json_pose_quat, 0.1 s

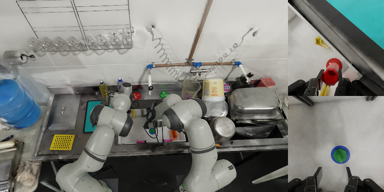R 477 -81 -113, -5 9 -99, -1 -100 -9, 53. L 600 153 -74, -16 16 -97, 71 71 0, 33. Camera -122 16 1250, 56 -3 -83, -5 -100 0
{"right": {"position": [0.477, -0.081, -0.113], "rotation": [0.043, -0.999, 0.006, 0.027], "gripper": 0.053}, "left": {"position": [0.600, 0.153, -0.074], "rotation": [0.106, -0.381, -0.918, -0.045], "gripper": 0.033}}

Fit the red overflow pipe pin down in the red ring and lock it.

{"right": {"position": [0.481, -0.087, -0.118], "rotation": [0.026, -0.999, -0.016, 0.022]}, "left": {"gripper": 0.000}}
